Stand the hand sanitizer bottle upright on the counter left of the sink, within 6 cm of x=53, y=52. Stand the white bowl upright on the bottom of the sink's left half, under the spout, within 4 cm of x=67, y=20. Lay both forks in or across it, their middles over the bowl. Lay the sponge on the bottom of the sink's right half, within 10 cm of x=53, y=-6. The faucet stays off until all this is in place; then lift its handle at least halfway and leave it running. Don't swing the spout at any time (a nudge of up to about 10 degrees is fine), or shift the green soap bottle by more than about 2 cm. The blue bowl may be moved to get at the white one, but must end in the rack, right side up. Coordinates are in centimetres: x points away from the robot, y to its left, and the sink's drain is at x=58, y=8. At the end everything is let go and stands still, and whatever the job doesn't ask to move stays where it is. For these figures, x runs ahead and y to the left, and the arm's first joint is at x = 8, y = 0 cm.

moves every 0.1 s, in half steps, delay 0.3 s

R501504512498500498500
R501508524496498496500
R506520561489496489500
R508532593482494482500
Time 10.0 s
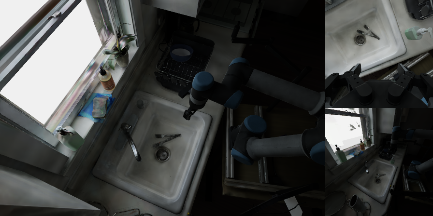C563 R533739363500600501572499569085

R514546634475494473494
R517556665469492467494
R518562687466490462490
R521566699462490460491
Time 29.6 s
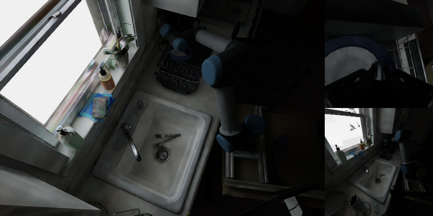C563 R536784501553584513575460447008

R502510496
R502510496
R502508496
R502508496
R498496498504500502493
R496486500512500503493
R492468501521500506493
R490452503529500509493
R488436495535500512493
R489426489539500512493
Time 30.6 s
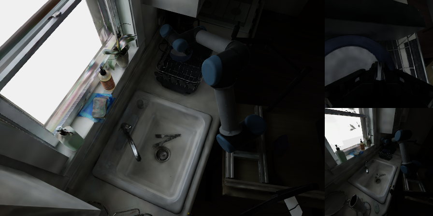C563 R536784501553584514575462447008

R491412471543500515494
R491400457549500515495
R483394434545500515495
R477390415541500512496
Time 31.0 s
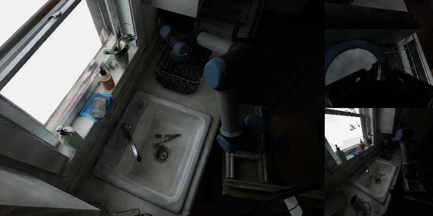C563 R534778500549583525577472442005

R469394398535500512496
R462398385529500509496
R465416398523500507496
R471432412517500506496
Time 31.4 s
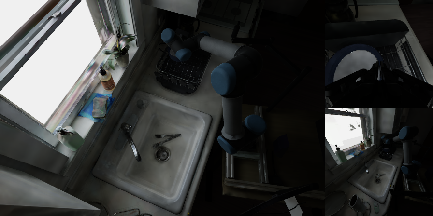C563 R532767494545580540578487439004

R480454442512500503496
R490470463506500503496
R496482479
R499488490
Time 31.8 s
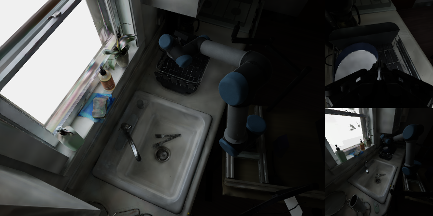C563 R528757482542577548578496438004

R501492494
R500494496
R500494498
hold
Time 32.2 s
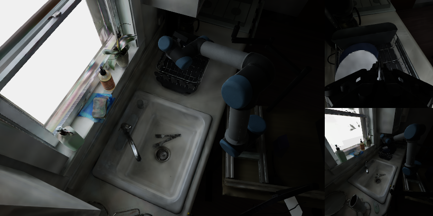C563 R527755478542576550578498438004

hold
hold
hold
hold
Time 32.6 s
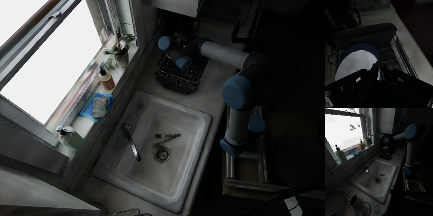C563 R527754478542576550578498438004

R495502487500496500496
R491502473500490500496
R479502431496476502496
R469502392494462503496
R456502348490444503496
R445502315488432503496
R440506292485424504496
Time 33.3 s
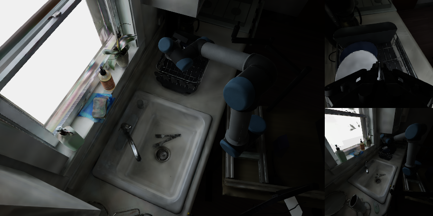C563 R526754474539577551581498441004

R435510280485418504496
R434522274485416504496
R432534273485414504496
R431552275483414504496
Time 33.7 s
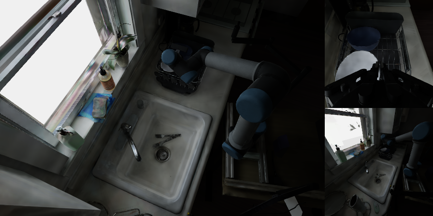C563 R520754454524580555593497464004

R431568279483412504496
R432588286483412504496
R432602290483412504496
R433616298485414504496
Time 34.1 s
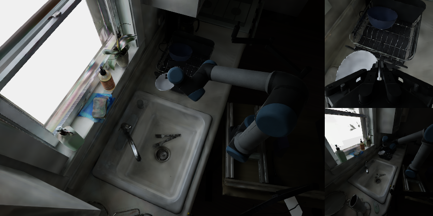C563 R511757427503584555600497498004

R435626302485414504496
R434632306485416504497
R434638308485416504497
R432642310483416504497
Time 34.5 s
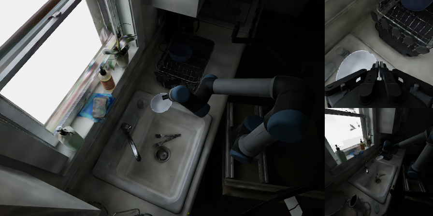C563 R503769402483587546594500534004

R427644313484416502497
R421646319484414502497
R416650322486414502497
R408652329485414504497
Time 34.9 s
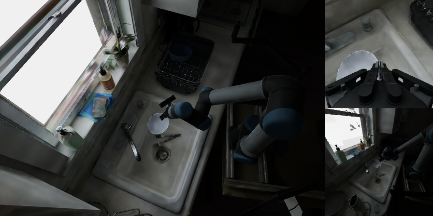C563 R494784380467589532576505564004

R401654337485414504497
R394656342483416504497
R388656347483416504497
R396652364485424504497
